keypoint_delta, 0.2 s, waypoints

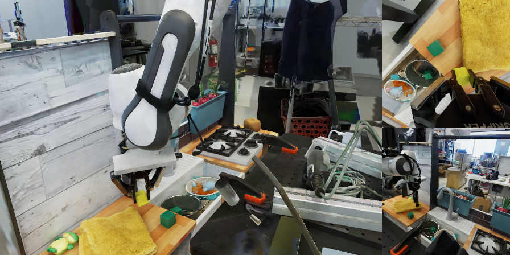R -130 468 693, 2 99 10, -95 5 -31, 32. Camera 646, 0 37 93, 100 0 0

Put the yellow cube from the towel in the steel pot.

R529496526467504475528499497
